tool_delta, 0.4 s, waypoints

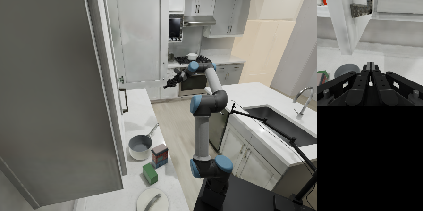R 60 569 1227, -85 40 -34, -37 0 93, 1. Camera 1070, 0 53 85, 100 0 0

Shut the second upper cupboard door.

R549481487499500501499
